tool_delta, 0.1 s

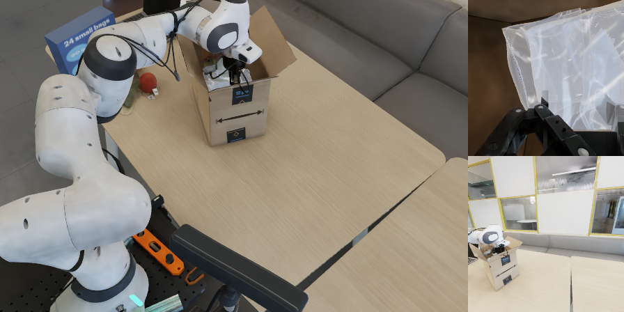R 6 936 1024, -1 100 -3, -10 3 99, 60. Camera 1098, 0 78 62, 100 -1 0

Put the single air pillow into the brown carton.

R495512509497499501462
